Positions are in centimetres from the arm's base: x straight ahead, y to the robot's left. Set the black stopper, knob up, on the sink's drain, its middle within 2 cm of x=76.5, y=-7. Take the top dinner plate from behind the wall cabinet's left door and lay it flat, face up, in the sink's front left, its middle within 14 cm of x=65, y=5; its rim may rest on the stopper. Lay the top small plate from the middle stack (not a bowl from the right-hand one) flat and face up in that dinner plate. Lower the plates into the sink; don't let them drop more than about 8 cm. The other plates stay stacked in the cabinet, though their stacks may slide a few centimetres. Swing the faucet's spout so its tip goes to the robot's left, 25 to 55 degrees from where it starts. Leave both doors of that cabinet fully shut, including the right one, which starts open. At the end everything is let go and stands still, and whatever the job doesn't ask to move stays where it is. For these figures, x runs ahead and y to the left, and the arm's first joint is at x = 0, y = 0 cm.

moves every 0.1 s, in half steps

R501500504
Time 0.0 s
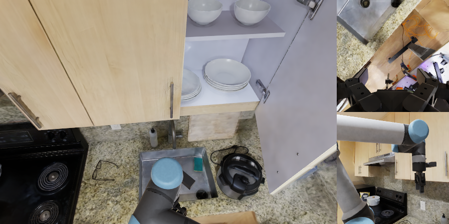C548 R497679297500600500573500432085

R504502515502498499500
R510506531504498499500
R516512549507496499500
R522518572512494498500
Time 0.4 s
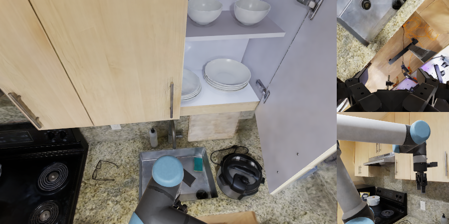C548 R497679299500600501574500432085

R529524593514492499500
R535530613517490496500
R538538634520486496500
R543544648523484494500
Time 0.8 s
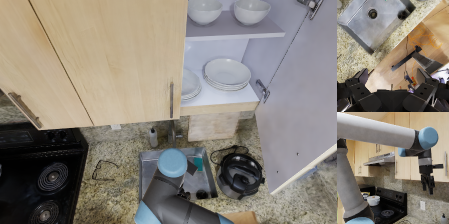C548 R502683313502600508576504436085

R544552663526484494500
R546560674528482493500
R546570681531480493500
R546578687532480492500
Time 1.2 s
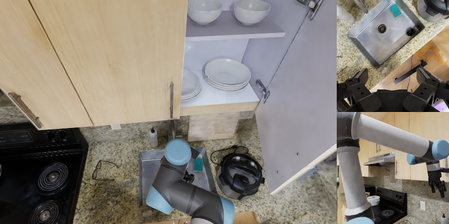C548 R508689333503598520581509442085

R544586691534478491500
R541594691535478490500
R536602687537476488500
R531608681537476488500
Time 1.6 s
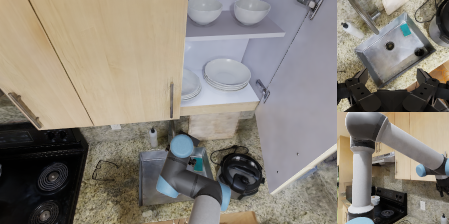C548 R513700356505594535586513451085

R524616673537474485500
R518620663537474485500
R512626652539474484500
R505628640539474484500
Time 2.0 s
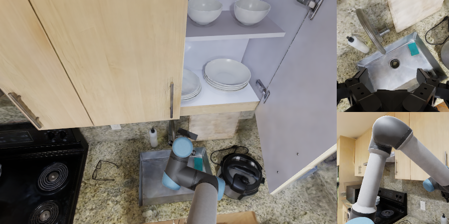C548 R516714376506586550592515463085

R498630625537474483500
R493630609537476483500
R487628593535476482500
R482626576535476482500
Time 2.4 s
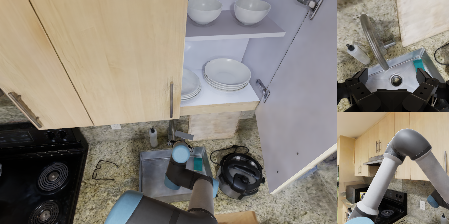C548 R516727389507578562596513473085

R477624560533478484500
R472618548533478484500
R469612535530480483500
R468606524529482485500
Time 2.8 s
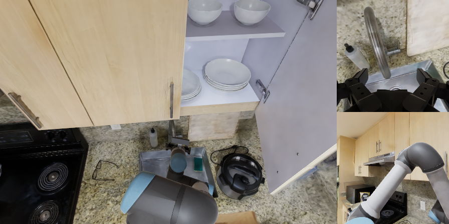C548 R514741397506568573598509484085

R466598512526482484500
R467588504523484487500
R468580498521486488500
R469568494517488489500
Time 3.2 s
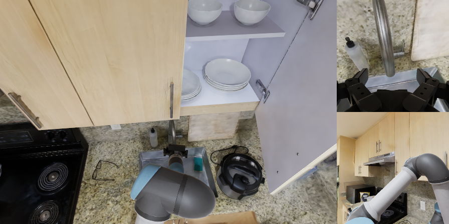C548 R510753399504558581600504492085

R472558491515490490500
R477546490512492493500
R482534491509494495500
R488524494505496496500
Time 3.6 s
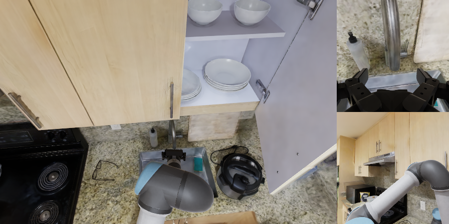C548 R508758398504553584600500496085

R492516496
R493512498
R495508497
R496508498
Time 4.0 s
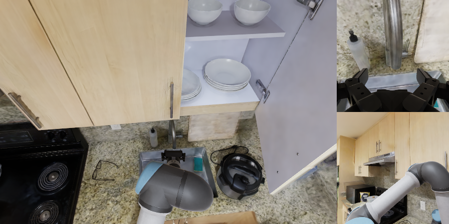C548 R507759398503553585600500496085

R496506498
R497504497
hold
hold
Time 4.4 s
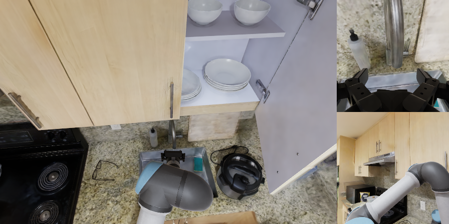C548 R507760398503553585600500497085

hold
R496500511
R490500523
R485500533
R483500539500502500500
R481500544
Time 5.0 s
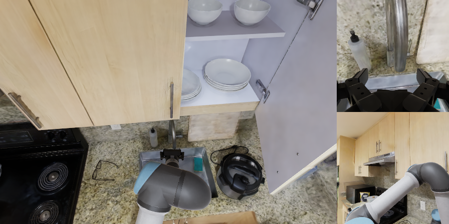C548 R505760400503553585600500497085

R480500545
R479500548500504500500
R483500537
R478500530501506502500
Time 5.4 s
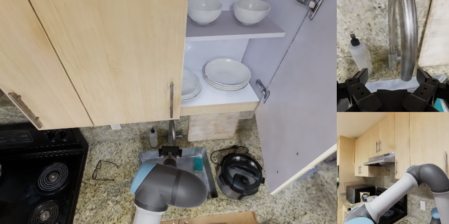C548 R503760406504553585600499495085

R472498523501510502500
R464498519501512502500
R459500516498514501500
R456500515498516501500
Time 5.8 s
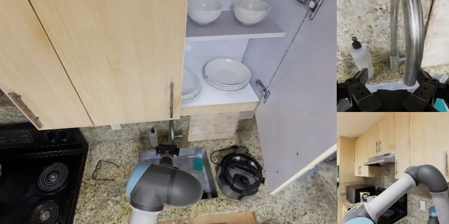C548 R499760408508553585600500491085

R454500514498516501500
R453500515500516500500
R458500511500514500500
R457500514500514500500
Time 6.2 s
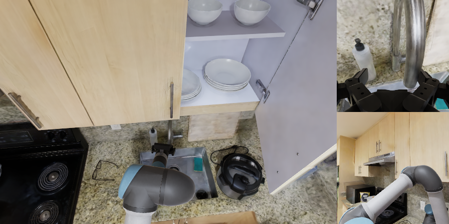C548 R493760409513553584599500484085

R459500516500516500500
R457500517500516500500
R457500520500518500500
R457498520500518500500
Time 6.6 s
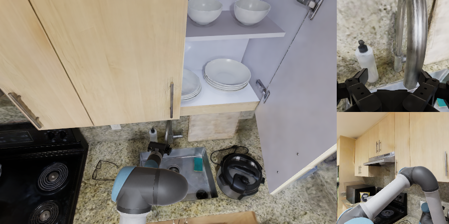C548 R489760411518553583598500479085

R455498521500518500500
R455498521500518500500
R456500522500518500500
R458500524500520500500
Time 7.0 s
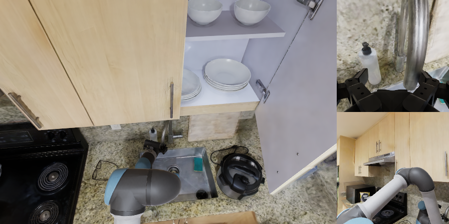C548 R484760413524553581596500471085

R457500527500520500500
R459500528500520500500
R460498530501518502500
R460498530501518502500
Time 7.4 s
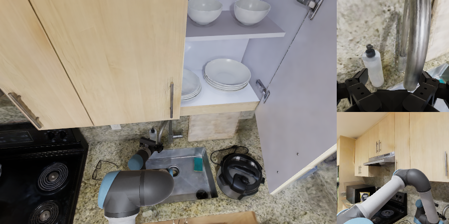C548 R478760416532553579593500463085

R460498530501518502500
R469500522500514500500
R474498506500510500500
R477498488
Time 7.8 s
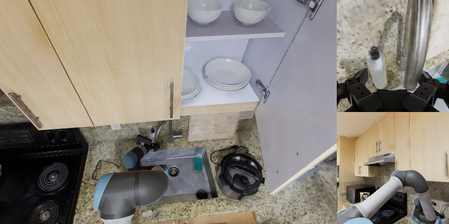C548 R474760419536553577590500457085

R477498475
R478496466
R479494461
R482492465
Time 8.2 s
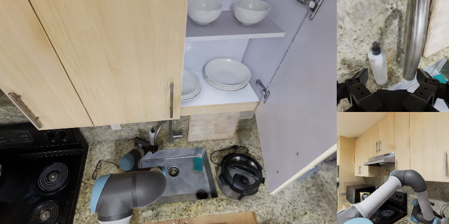C548 R471760415537553576590500456085

R481490464
R481488464
R480488462
R481488464
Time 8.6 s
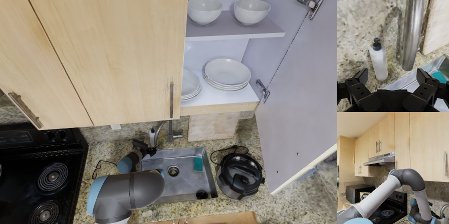C548 R469760410537553576590499456085

R482488465
R484488467
R486488473
R487488474
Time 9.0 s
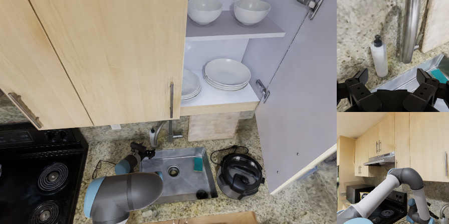C548 R467760406537553576590499456085

R488490479
R489490480
R491490482
R492490483
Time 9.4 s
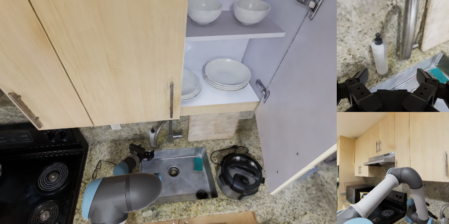C548 R466760403537553576590499456085

R490490485
R492490486
R493490488
R494490489
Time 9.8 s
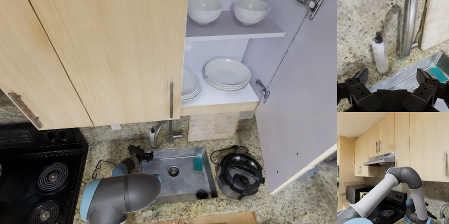C548 R465760401537553576590499456085

R495490491
R495490491
R497490493
R495490494
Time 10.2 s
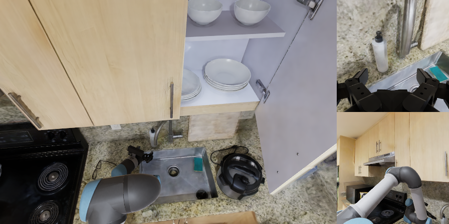C548 R464759400537553576590499456085

R495490494
R495492494
R496492495
R496492495
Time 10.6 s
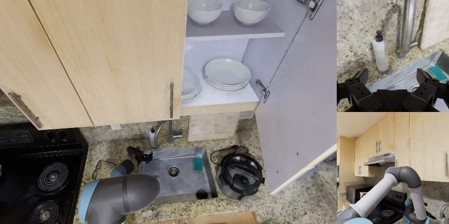C548 R464759399537553576590499456085

R496490495
R496490495
R496490495
R498490494
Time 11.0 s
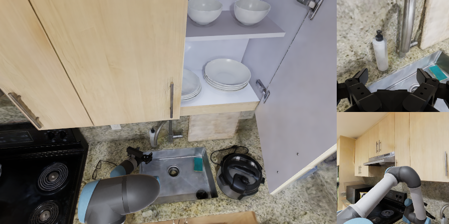C548 R463759398537553576590499456085

R496492495
R497492497
R499492498
R500492500
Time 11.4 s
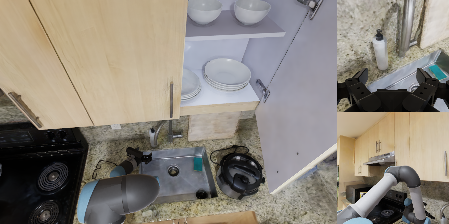C548 R463759398537553576590499456085

R501490502
R500492503
R500494503
R501496502
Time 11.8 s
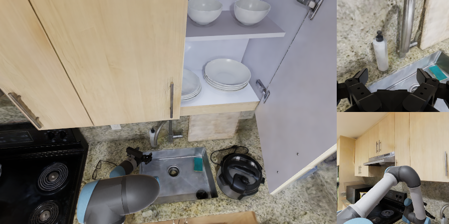C548 R463758398537553576590500456085

hold
hold
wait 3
R511510501496500498500
R542536504487498493500
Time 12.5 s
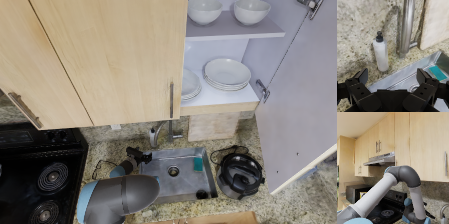C548 R463758398537553576590500456085

R592576505470496485500
R649622503452494479500
R706670491434490476500
R676646489444492481500
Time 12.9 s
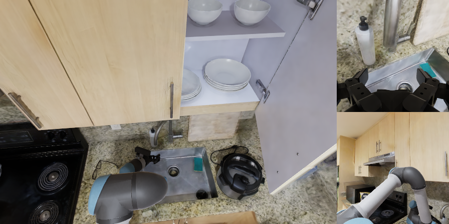C548 R475767399540560570590489459085

R707674469432488483500
R654632471449492487500
R689664448436488490500
R721692417425484496500
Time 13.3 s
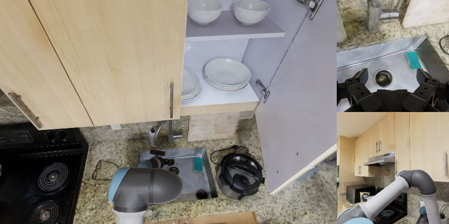C548 R498785396542573554590473467085

R681662425438486499500
R703682395428482507500
R647636415448486509500
R661654388440482515500
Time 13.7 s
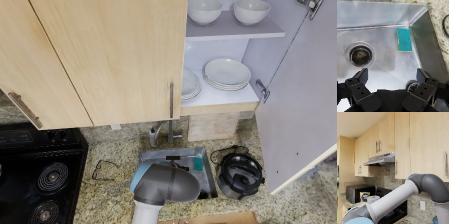C548 R524807385539586533592465484085

R664664362438480522500
R630634384451484519500
R626636370450484525500
R612626368456484528500
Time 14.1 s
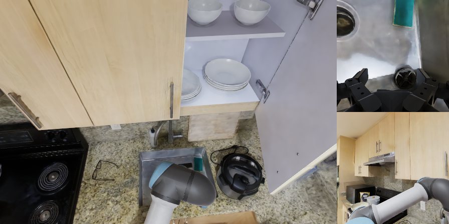C548 R541824371530594515595470498085

R597614372461486529500
R574592394469488525500
R548564425479492519500
R526540453489496512500
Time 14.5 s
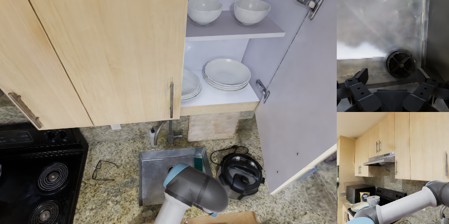C548 R551835358519598503598480506085

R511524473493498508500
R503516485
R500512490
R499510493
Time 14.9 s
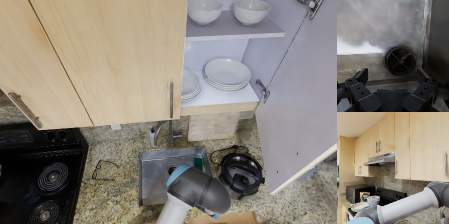C548 R552837356517598502598483507085

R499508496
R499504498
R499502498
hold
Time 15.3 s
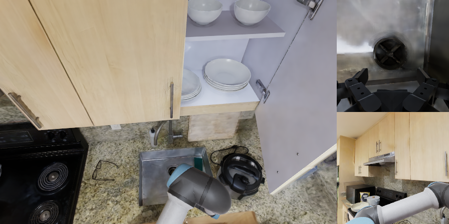C548 R552838356517599501598483507085

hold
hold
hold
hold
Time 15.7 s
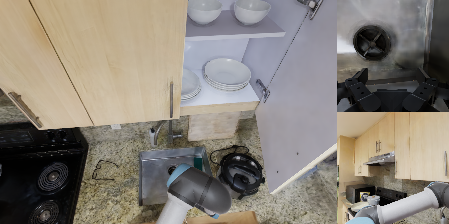C548 R552838356517599501598483507085

hold
hold
R489504506500498503484
R480510511499498506484
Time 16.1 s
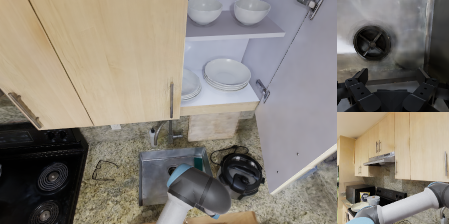C548 R552838356516599501598484507085

R474512513499496508484
R469516515499496511490
R464520516499496514482
R464520516499496514485
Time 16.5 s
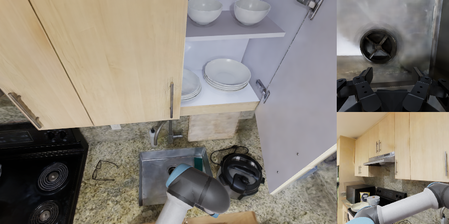C548 R549839357512599501599488508069

R463522517499496514469
R461522519499494514469
R464520516499496514482
R463522517499494514468
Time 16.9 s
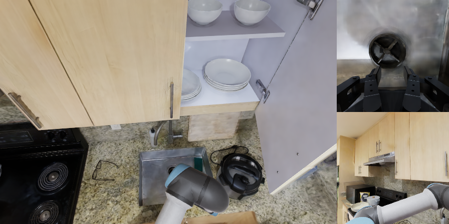C548 R545841359507600501599493510039

R461522516499494514482
R464520516499496514484
R472522513499496511485
R481522508498498507500
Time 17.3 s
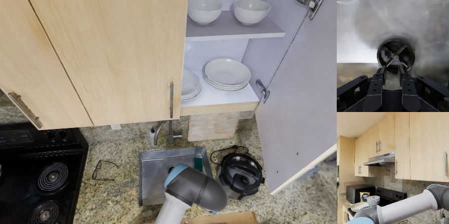C548 R541843361502600500599498511022

R488524504
R494524502
R496524501
R497524500
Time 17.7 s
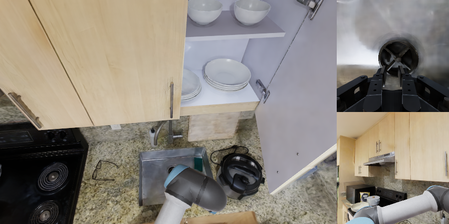C548 R540846362500600500599500512022

R497524500
R497524500
R498524501
R498522501
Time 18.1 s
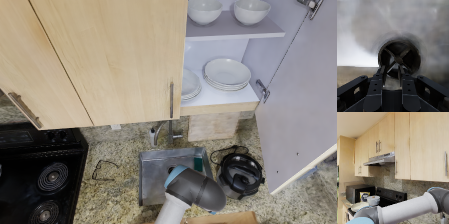C548 R540849361500600500599500512022

R498522501
R500500500
hold
hold
hold
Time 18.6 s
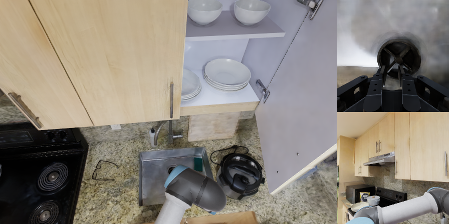C548 R540849361500600500599500512022

hold
hold
hold
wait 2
R493496503500500500483
